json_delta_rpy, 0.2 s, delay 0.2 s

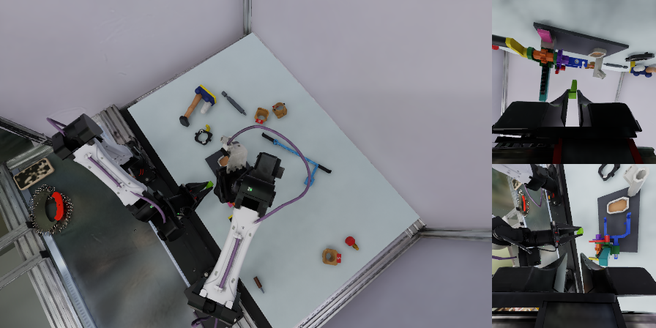R 220 -32 253, -29 66 -70, 86 -14 -49, 29. L 182 18 142, 74 -5 -67, -8 98 -16, 17. Camera 217 -169 955, 15 21 -97, 81 -59 0

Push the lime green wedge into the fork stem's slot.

{"right": {"position": {"x": 0.6, "y": 0.0, "z": 0.5}, "rotation": {"roll": 0.2, "pitch": -0.1, "yaw": 0.0}, "grip": 0.33}, "left": {"position": {"x": -7.1, "y": -8.1, "z": 3.1}, "rotation": {"roll": -1.9, "pitch": 0.7, "yaw": -1.4}, "grip": 0.03}}
